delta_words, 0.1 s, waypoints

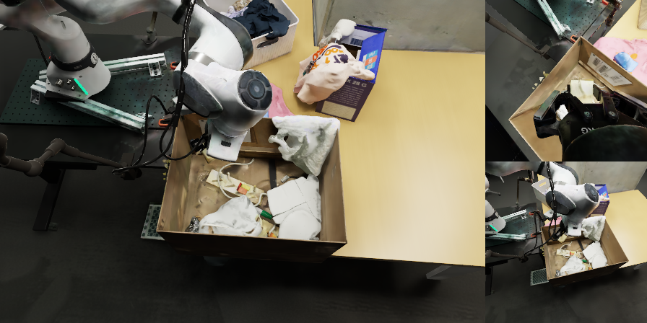R -92 743 438, -33 91 24, 78 12 62, 56. Camera 1046, 0 89 46, 100 0 0

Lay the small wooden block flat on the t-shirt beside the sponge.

R right 15 up 21 away 64 tipaway 1 cw 9 tipleft 1 close 40
